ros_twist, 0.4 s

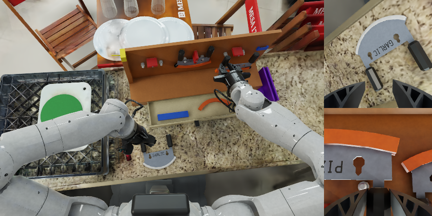R 581 -279 200, 88 13 -45, -14 99 1, 24. L 254 46 146, -15 -39 -91, 36 83 -42, 41. Camera 137 4 974, 30 -1 -95, 0 -100 1

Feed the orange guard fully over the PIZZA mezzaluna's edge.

right_twist: {linear: {x: 0.000, y: 0.000, z: 0.000}, angular: {x: 0.00, y: 0.00, z: 0.00}}
right_gripper: {position: 0.000}
left_twist: {linear: {x: -0.015, y: 0.041, z: -0.084}, angular: {x: 0.85, y: 0.22, z: 1.12}}
left_gripper: {position: 0.042}
